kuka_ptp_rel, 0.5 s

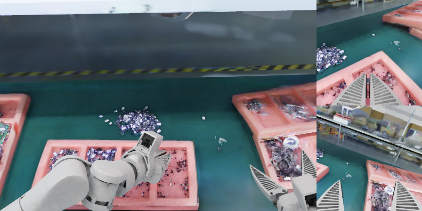R joints -156 6 5 -167 -21 -23 17, 360 -258 164, 93 0 -37, 12 -94 31, 119. L joints 74 49 32 -140 -81 57 44, 462 21 45, 60 -40 -69, -56 -83 0, 6. Camera 10 46 796, 66 -1 -75, -3 -100 -1

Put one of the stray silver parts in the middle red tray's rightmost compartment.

L: PTP_REL {A1 -0.18, A2 -0.02, A3 0.55, A4 0.21, A5 0.57, A6 0.16, A7 -0.68}
L: GRIP(18.0)
